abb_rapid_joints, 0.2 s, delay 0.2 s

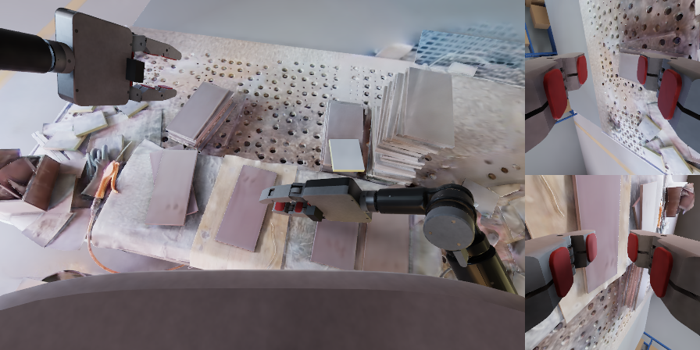R joints -103 97 -129 123 17 -75 51, 347 -17 94, 24 75 -61, 18 58 79, 48. L joints -56 57 80 -115 0 5 -44, 608 236 320, 67 -32 -67, -60 29 -74, 74. Torso joints 142. Base. Camera 79 -3 759, 47 1 -88, 0 -100 -1
T_ROB_R: MoveAbsJ [-102.9,97.2,-129.5,122.7,17.4,-74.7,50.7], vmax, fine, tool0;
T_ROB_R: g_MoveTo 48.3;
T_ROB_L: MoveAbsJ [-56.3,56.6,80.3,-114.5,-0.3,5.2,-43.7], vmax, fine, tool0;
T_ROB_L: g_MoveTo 73.9;
Set_torso [142.0];
Set_base [0.0,0.0,0.0];

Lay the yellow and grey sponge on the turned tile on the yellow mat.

T_ROB_R: g_MoveTo 45.5;
T_ROB_L: g_MoveTo 76.3;
